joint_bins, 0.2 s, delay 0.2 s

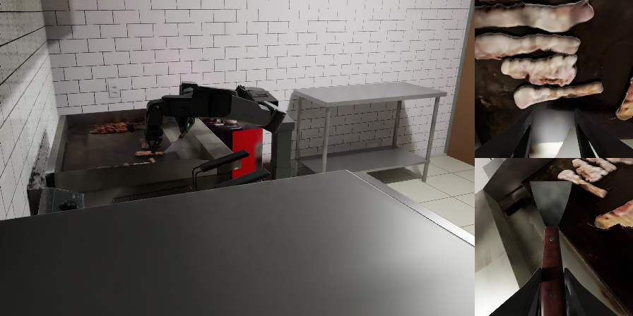R joints -94 20 85 -110 -111 -23 40, 490 116 455, 11 76 -64, 89 -36 -28, 24. L joints 117 -46 -116 85 115 43 -77, 626 320 441, 11 0 -99, 15 -99 2, 45. Torso joints 100. Base. Camera 516 1983 995, -14 -93 -34, -99 14 0

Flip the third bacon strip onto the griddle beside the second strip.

130 125 128 132 128 130 129 0 127 128 128 127 129 129 128 116 128 128 128 128
